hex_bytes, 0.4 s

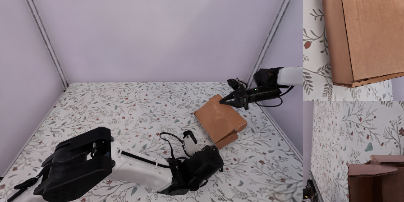R 297 446 520, -89 42 15, 44 89 15, 1. L 214 516 330, 61 34 71, 50 -86 -2, 28. Camera 578, -1 64 77, 100 2 0

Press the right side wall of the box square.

8008028047EC80A802FFF7F77FF7FE800800800B43
